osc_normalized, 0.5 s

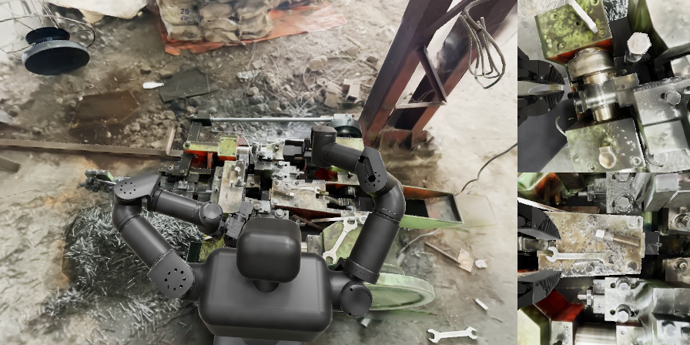R 526 -165 86, 0 0 -100, 100 0 0, 45. L 198 108 24, -1 -1 -100, -27 -96 1, 8. Camera -179 20 1173, 55 2 -84, 6 -100 1

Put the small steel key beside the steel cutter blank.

[0.000, 0.000, 0.000, 0.000, 0.000, 0.000, 0.02, 0.007, 0.372, -0.010, 0.007, -0.003, -0.223, 1.00]
